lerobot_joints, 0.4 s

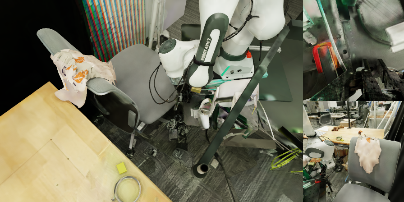R joints 21 10 18 -163 39 154 16, 182 200 -144, -38 10 -92, 26 96 0, 19. Camera 336 652 686, 2 -46 -89, -100 -7 1
{"j1.pos": 21.5, "j2.pos": 10.4, "j3.pos": 17.9, "j4.pos": -163.0, "j5.pos": 39.4, "j6.pos": 154.0, "j7.pos": 15.5, "grip.pos": 22}

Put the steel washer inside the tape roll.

{"j1.pos": 18.8, "j2.pos": -3.2, "j3.pos": 12.5, "j4.pos": -159.1, "j5.pos": 26.2, "j6.pos": 136.1, "j7.pos": 23.5, "grip.pos": 0}
